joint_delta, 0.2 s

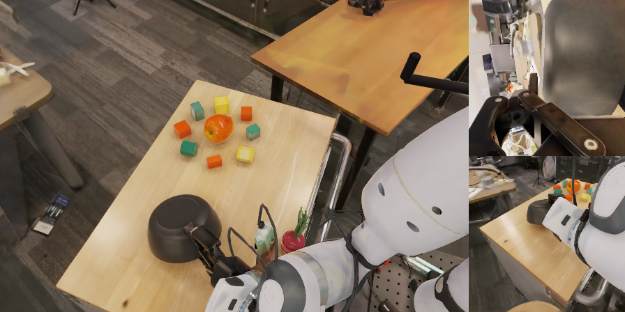R joints 9 11 19 -140 -112 120 61, 572 118 80, 83 -45 -31, -27 16 -95, 74. Camera 371 396 817, 22 -56 -80, -93 -36 0

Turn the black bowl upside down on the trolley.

R461463486505569633416514
